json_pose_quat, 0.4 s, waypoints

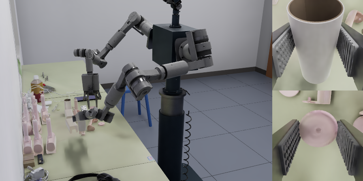R 446 -164 99, -3 5 -100, 95 -30 -4, 38. L 547 41 125, 5 -88 -47, -100 -6 1, 41. Base. Camera 772 1597 846, -30 -89 -34, -95 32 0
{"right": {"position": [0.446, -0.164, 0.099], "rotation": [0.029, -0.807, -0.590, -0.005], "gripper": 0.038}, "left": {"position": [0.547, 0.041, 0.125], "rotation": [0.356, 0.625, -0.586, 0.373], "gripper": 0.041}, "base": [0.000, 0.000, 0.000]}

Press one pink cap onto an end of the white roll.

{"right": {"position": [0.440, -0.160, 0.126], "rotation": [0.037, -0.801, -0.597, -0.012], "gripper": 0.027}, "left": {"position": [0.529, 0.041, 0.138], "rotation": [0.342, 0.635, -0.582, 0.376], "gripper": 0.030}}
